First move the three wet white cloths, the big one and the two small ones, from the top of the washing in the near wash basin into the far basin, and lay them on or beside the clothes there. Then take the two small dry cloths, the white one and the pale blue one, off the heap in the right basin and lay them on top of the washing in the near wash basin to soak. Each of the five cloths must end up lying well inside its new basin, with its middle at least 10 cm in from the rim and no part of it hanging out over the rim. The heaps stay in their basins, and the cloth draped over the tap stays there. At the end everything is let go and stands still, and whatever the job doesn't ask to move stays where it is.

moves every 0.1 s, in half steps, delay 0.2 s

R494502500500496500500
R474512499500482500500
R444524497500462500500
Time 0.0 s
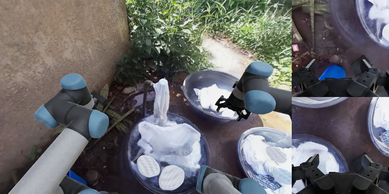C549 R601656350500600498578499437085 L434658339501600496579497438085

R414540491500442500500
R389550480500426502500
R370562467500412502500
R357568448498400502500
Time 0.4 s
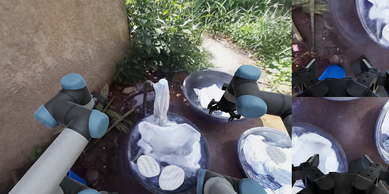C549 R588662349500600499594499465085 L434658339501600496579497438085

R351574430500392500500
R353576410500388500500
R359578392500384500500
R372576375498384500500
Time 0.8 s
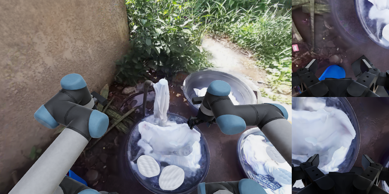C549 R561674338500600500595500531085 L434658339501600496579497438085

R389574366498388500500
R409568363500396500500
R431562366500404500500
R450556377500414500500
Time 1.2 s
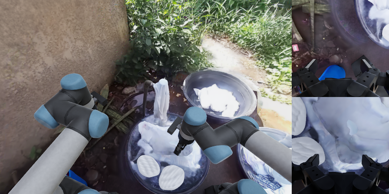C549 R539687315500600500551500586085 L434658339501600496579497438085

R468546394498428500500
R480536419498446500500
R491524447498468498500
R497514476500486498500
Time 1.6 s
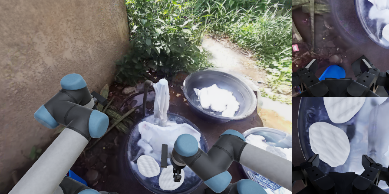C549 R531695295499600500505500600085 L434658339501600496579497438085

R503508490
R504506496
R504504496
R502504496
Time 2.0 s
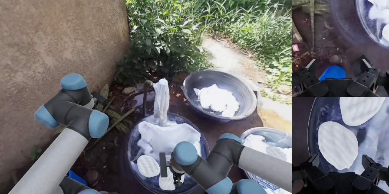C549 R531696292500600501499499600085 L434658339501600496579497438085

R502504496
R502504498
hold
hold
hold
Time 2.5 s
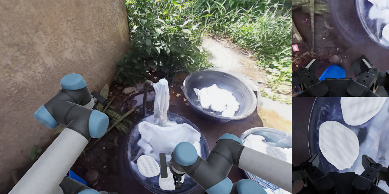C549 R531696292500600500499500600085 L434658339501600496579497438085

hold
R498510498500500500463
R494522496498500500463
R492530494498500500464
R492530492498500500480
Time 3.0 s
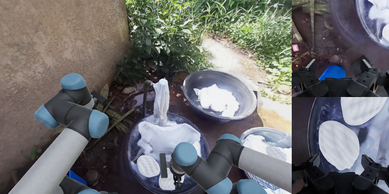C549 R531698292500600500499500600068 L434658339501600496579497438085

R494528494500500500495
R496528496
R498522498
R500518498
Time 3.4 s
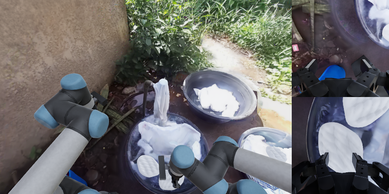C549 R530703291500600500499500600047 L434658339501600496579497438085

R500510498500500500460
R500506498500500500460
R500502500500500500460
R500502498500500500469
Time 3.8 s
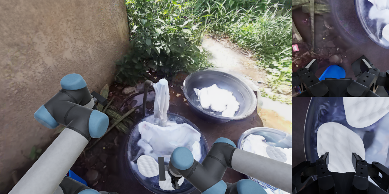C549 R529705291500600500499500600031 L434658339501600496579497438085

R500502498498500500482
R500502496498500500488
R500502496498500500488
R500502496500500500488
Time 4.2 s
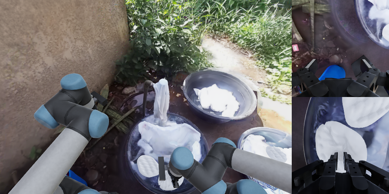C549 R529705291500600500499500600011 L434658339501600496579497438085

R500502496
R500502496
R500502496
R500502496
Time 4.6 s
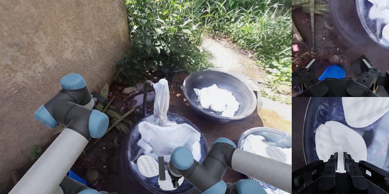C549 R530705291500600500499500600011 L434658339501600496579497438085

R504476498
R506452500
R523434517498510500490
R536434532500520500490
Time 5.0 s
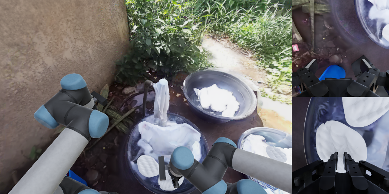C549 R530702291500600500499500600011 L434658339501600496579497438085

R557434551500530500490
R567432560502532502490
R575432568500536502490
R575432566502536502490
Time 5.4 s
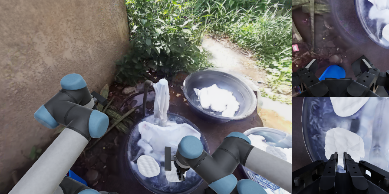C549 R540690299501600499515501599011 L434658339501600496579497438085

R573432566500536500490
R573432566502536500490
R571434564500534500490
R569436562502532500490
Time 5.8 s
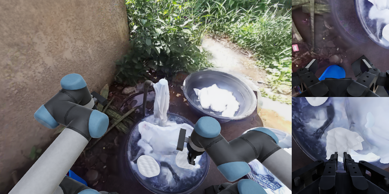C549 R553678311500600499537501593011 L434658339501600496579497438085

R542458538502518500490
R517480517502508500490
R500496500
hold
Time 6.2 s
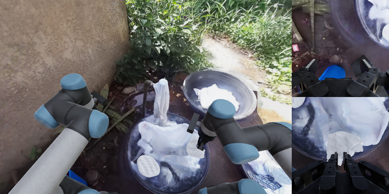C549 R562671318500600499550500587011 L434658339501600496579497438085

R500496502
R500496502
hold
hold
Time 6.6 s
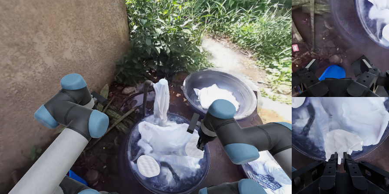C549 R562671318500600500550500587011 L434658339501600496579497438085

R500496506
R501488524
R501476550500504500490
R504466580500506500490
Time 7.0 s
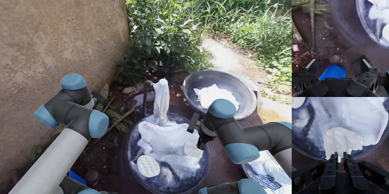C549 R562670320500600500550500587011 L434658339501600496579497438085

R506460608500508500490
R513460637500510500490
R519462663500512500490
R530470686500512500490
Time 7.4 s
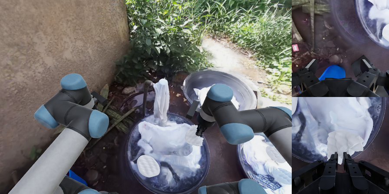C549 R563663338500600500554500584011 L434658339501600496579497438085

R541482702500512500490
R553500717500514500490
R566520728500514500490
R580540733500514500490
